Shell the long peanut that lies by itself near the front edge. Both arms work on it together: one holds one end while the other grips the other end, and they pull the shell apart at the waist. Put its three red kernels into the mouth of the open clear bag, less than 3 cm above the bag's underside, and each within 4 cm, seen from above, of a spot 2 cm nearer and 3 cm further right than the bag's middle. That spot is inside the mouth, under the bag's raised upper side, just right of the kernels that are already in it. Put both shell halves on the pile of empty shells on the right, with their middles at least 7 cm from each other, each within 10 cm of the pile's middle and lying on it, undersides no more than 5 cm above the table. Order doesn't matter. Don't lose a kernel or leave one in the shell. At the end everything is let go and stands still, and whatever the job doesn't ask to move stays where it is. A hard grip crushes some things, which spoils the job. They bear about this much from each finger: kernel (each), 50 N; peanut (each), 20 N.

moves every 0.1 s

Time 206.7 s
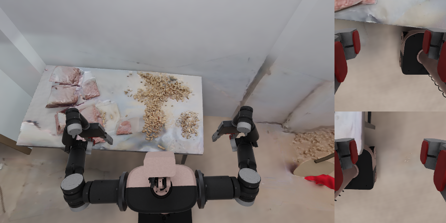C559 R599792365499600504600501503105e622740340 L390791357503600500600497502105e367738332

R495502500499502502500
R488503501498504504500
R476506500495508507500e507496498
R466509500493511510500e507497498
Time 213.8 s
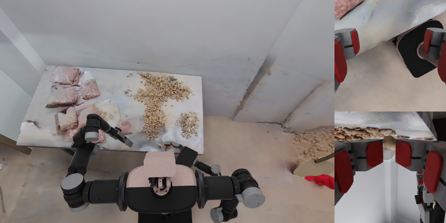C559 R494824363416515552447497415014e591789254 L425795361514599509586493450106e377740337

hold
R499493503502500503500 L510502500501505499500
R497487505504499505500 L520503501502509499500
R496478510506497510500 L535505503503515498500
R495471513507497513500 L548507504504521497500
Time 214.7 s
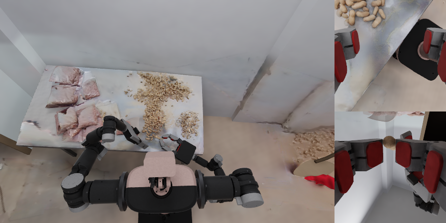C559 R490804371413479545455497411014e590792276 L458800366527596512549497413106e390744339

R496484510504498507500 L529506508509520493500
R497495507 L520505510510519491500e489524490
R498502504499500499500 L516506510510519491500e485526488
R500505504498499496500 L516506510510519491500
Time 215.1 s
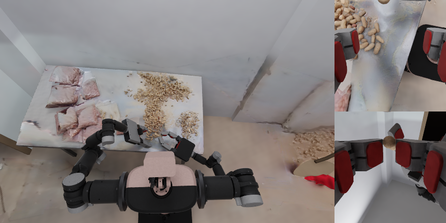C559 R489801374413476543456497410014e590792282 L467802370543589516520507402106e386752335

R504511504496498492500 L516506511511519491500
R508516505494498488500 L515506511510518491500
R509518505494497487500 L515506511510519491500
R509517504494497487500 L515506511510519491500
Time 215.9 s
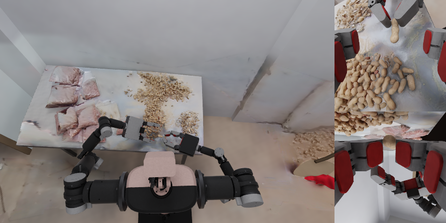C559 R495815379408513538461495408014e606792283 L481807380570571510474538411106e379763327

R502505501499499497500 L514517503502505498500
L513520501
L513521500
L514520500
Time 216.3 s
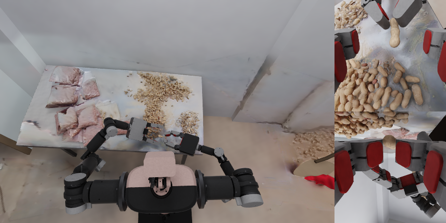C559 R495816379408514537462496408014e607792284 L487815381571570509473540412106e382766326

L511516500
L507512500
L503505500
hold
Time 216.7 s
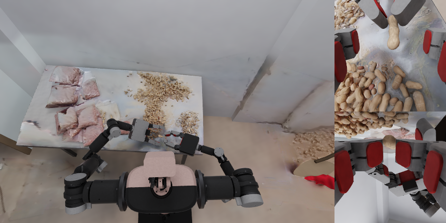C559 R495816379408514537462496408014e607792284 L489819381571570509472539412106e385767325

hold
hold
L500502500500500500487
L499503499500500500487
L499503499500500500486
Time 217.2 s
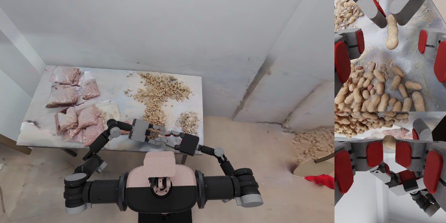C559 R495816379408514537462496408014e607792284 L489820381571570509473539412083e385768325

L499503499500500500481
L499502499500500500481
L500501500500500500480
L500500500500500500463
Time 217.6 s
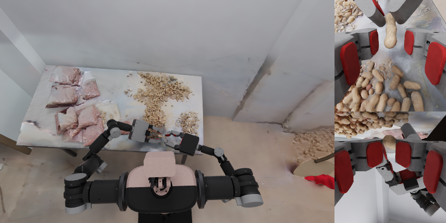C559 R495816379408514537462496408014e607792284 L489820381571570509473539412036e384768324

L500500500500500500469
hold
hold
L500501500
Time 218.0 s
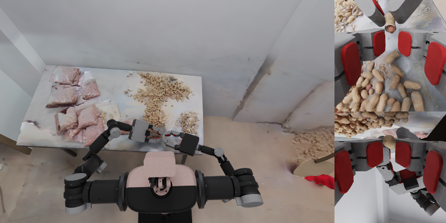C559 R495816379408514537462495408014e607792284 L489820381571570509473539412020e384768324

L501501500
L500500500
R501499500 L499500500
R502500499 L498500501
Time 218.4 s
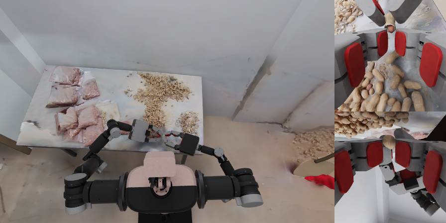C559 R495816379408514538461496408014e607792284 L489820381571570509473539412018e384768324

R503501499 L497499501
R504500499 L496499501
R505500499 L496500501
R504500499 L496500501
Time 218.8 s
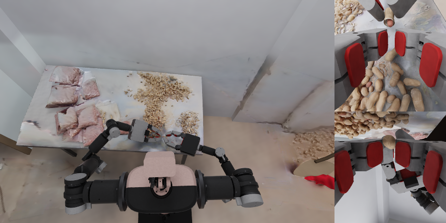C559 R497816379408514538461496408014e608792283 L488820381571570509473539412020e384768324

R503500499 L496500501
R502500499 L498500501
hold
hold
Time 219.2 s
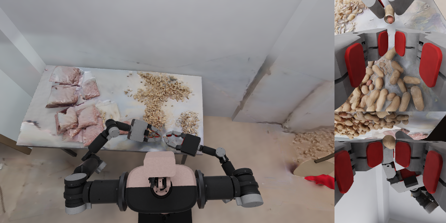C559 R498816378408514538461495408014e609792283 L487820381571570509473539412018e383768324

hold
hold
hold
hold
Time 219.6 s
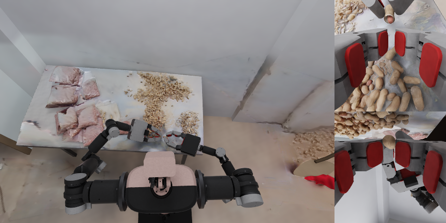C559 R498816378408514538461496408014e609792283 L487820381571570509473539412020e383768324

hold
hold
hold
hold
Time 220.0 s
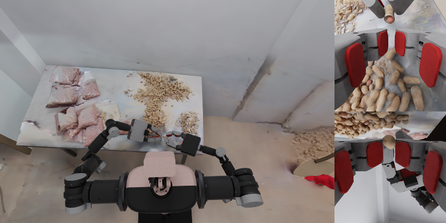C559 R498816378408514538461496408014e609792283 L487820381571570509473539412018e383768324

hold
hold
hold
hold
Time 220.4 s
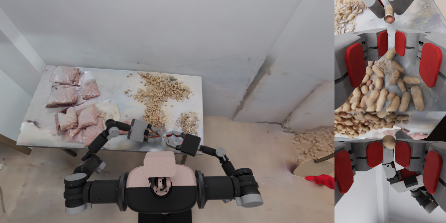C559 R498816378408514538461496408014e609792283 L487820381571570509473539412018e383768324

hold
hold
hold
hold
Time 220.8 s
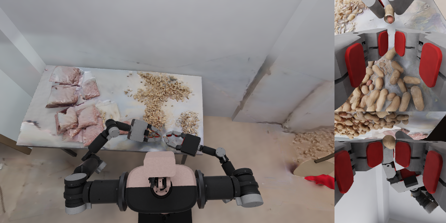C559 R498816378408514538461496408014e609792283 L487820381571570509473539412020e383768324

hold
hold
hold
hold
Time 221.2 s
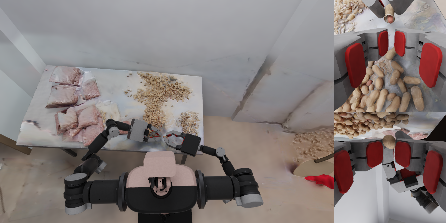C559 R498816378408514538461496408014e609792283 L487820381571570509473539412018e383768324

hold
hold
hold
hold
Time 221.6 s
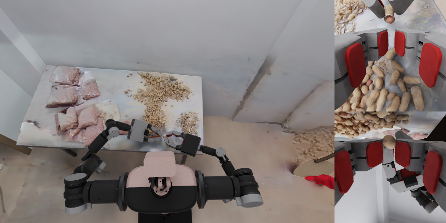C559 R498816378408514538461496408014e609792283 L487820381571570509473539412018e383768324

hold
hold
hold
hold
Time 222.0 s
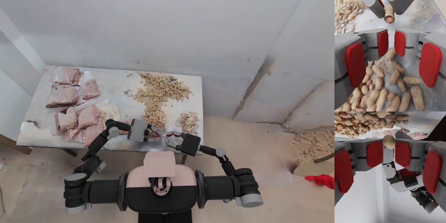C559 R498816378408514538461496408014e609792283 L487820381571570509473539412018e383768324

hold
hold
hold
hold
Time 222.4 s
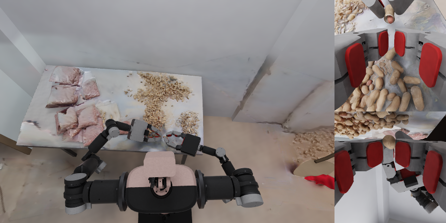C559 R498816378408514538461496408014e609792283 L487820381571570509473539412018e383768324

hold
hold
hold
hold
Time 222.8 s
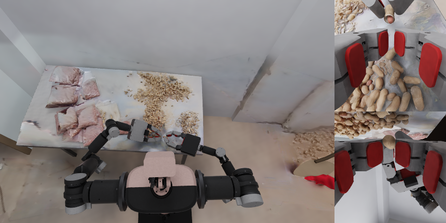C559 R498816378408514538461496408014e609792283 L487820381571570509473539412017e383768324

hold
hold
hold
hold
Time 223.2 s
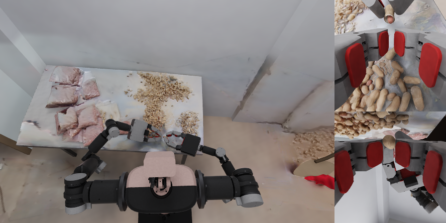C559 R498816378408514538461496408014e609792283 L487820381571570509473539412019e383768324

hold
hold
hold
hold
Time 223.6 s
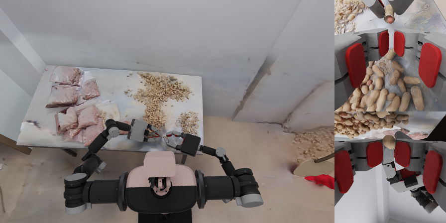C559 R498816378408514538461496408014e609792283 L487820381571570509473539412018e383768324

hold
hold
hold
hold
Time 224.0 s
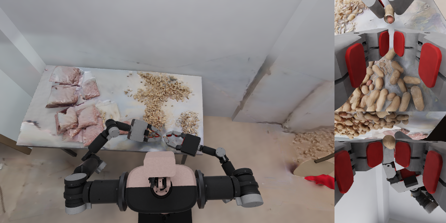C559 R498816378408514538461496408014e609792283 L487820381571570509473539412017e383768324

hold
hold
hold
hold
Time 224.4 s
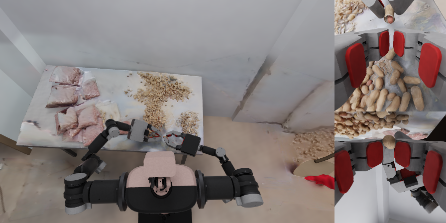C559 R498816378408514538461496408014e609792283 L487820381571570509473539412017e383768324

hold
hold
hold
hold
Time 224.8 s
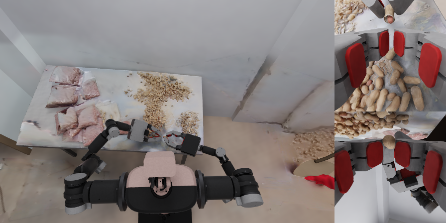C559 R498816378408514538461496408014e609792283 L487820381571570509473539412017e383768324

hold
hold
hold
hold
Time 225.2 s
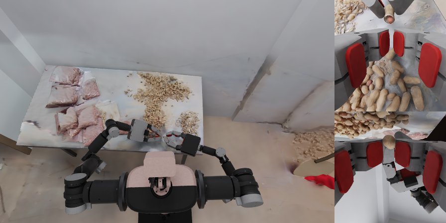C559 R498816378408514538461496408014e609792283 L487820381571570509473539412017e383768324

hold
hold
hold
hold
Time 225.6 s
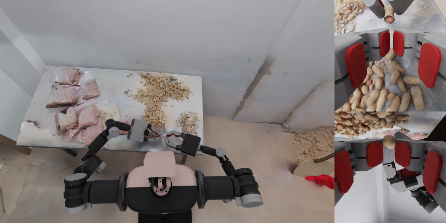C559 R498816378408514538461496408014e609792283 L487820381571570509473539412017e383768324

hold
hold
hold
hold
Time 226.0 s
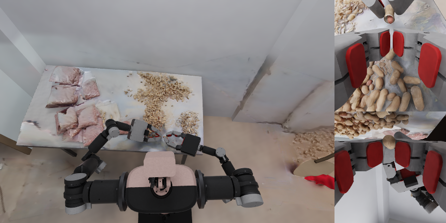C559 R498816378408514538461496408014e609792283 L487820381571570509473539412017e383768324

hold
hold
hold
hold
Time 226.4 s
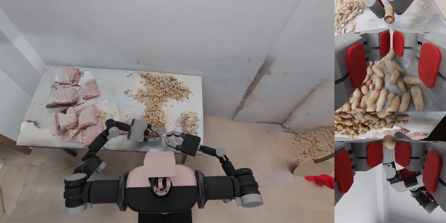C559 R498816378408514538461496408014e609792283 L487820381571570509473539412016e383768324

hold
hold
hold
hold
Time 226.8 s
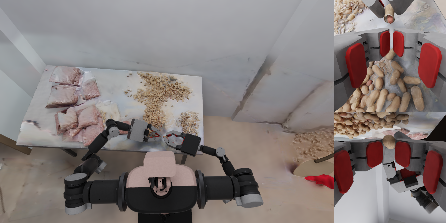C559 R498816378408514538461496408014e609792283 L487820381571570509473539412017e383768324

hold
hold
hold
hold
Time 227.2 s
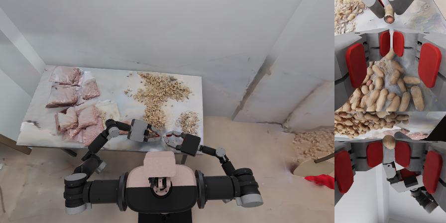C559 R498816378408514538461496408014e609792283 L487820381571570509473539412017e383768324

hold
hold
hold
hold
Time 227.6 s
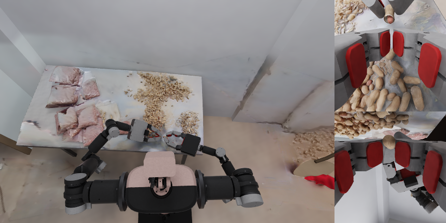C559 R498816378408514538461496408014e609792283 L487820381571570509473539412017e383768324

hold
hold
hold
hold
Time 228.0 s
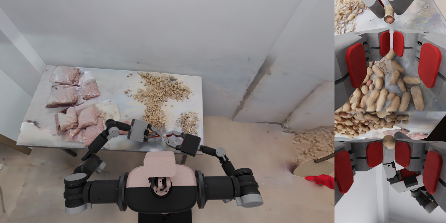C559 R498816378408514538461496408014e609792283 L487820381571570509473539412018e383768324

hold
hold
hold
hold
